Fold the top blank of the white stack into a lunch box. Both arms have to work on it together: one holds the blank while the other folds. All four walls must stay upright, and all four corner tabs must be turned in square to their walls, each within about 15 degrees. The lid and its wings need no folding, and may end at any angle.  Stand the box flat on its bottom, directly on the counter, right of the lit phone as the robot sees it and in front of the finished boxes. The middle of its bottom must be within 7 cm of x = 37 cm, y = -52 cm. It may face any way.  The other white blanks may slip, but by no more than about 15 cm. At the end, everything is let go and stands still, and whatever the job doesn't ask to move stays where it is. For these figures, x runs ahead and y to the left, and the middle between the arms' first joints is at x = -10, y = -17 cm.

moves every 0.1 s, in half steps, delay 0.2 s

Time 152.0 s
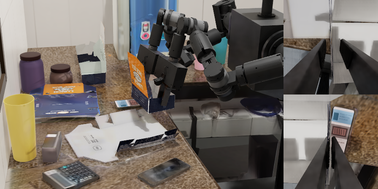C522 R499677705476596490460500591002e535647761 L517677665477597490459500591025e559628616

R493500523500498500500 L517442495503508494500
R489500549500496500500 L518458479501512496540
R483502568500496500500 L519472467500514498540
R475504587500496500500 L519482457500518502536e498536469
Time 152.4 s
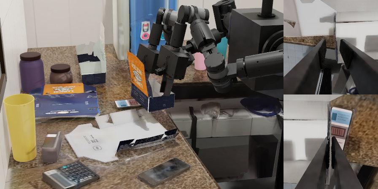C522 R498677708476596489458500591002e534648764 L520666664480598493465500594037e559622614

R473504599500494500500 L520486449499520504520e498550467
R470506610500494500500 L523494445499520504500
R468508614500494500500 L521496443499522504500
R468510614500494500500 L519498445499520504500
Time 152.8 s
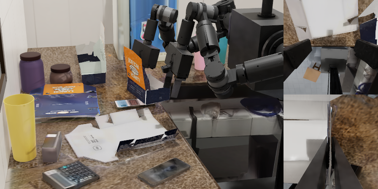C522 R493678728476596487454500589002e532652778 L524662655477597495478499598085e558627607

R468510612500494500500 L518498449499518506500
R470512602500496500500 L514498460499514504500
R470514594500496500500 L510498469499512504500
R473516576 L505500485500506502500
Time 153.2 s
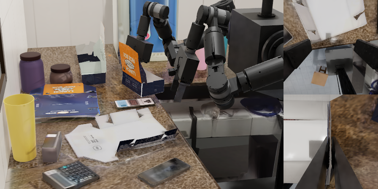C522 R486680752477596487449500586002e532655796 L528661643473596498493500600085e558631596

R478518561e511492559 L501500496
R480524541e509490551
R481526527
R485526513
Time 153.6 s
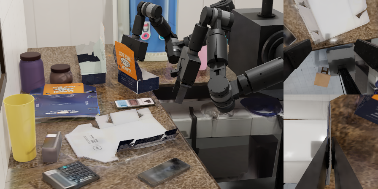C522 R480683767477596486447500585002e535656808 L529661640472596499496500600085e559632593

R486526508
R493522503e504494519
R500516500e504490521
R500506502
